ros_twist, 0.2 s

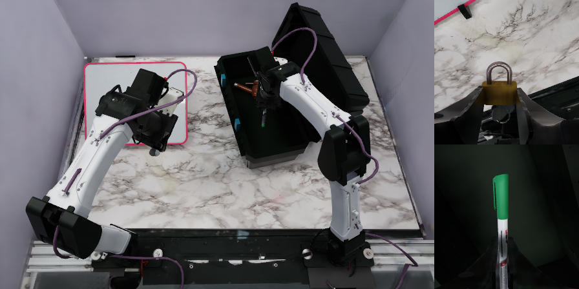R 444 -116 127, 48 -10 -87, -18 -98 1, 9. L 256 204 219, 35 -17 -92, -44 -90 0, 35. Camera -157 43 956, 48 0 -88, 0 -100 0

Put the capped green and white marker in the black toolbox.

right_twist: {linear: {x: 0.029, y: 0.003, z: -0.107}, angular: {x: 0.00, y: -0.01, z: -0.05}}
right_gripper: {position: 0.000}
left_twist: {linear: {x: 0.000, y: 0.000, z: 0.000}, angular: {x: 0.00, y: 0.00, z: 0.00}}
left_gripper: {position: 0.000}
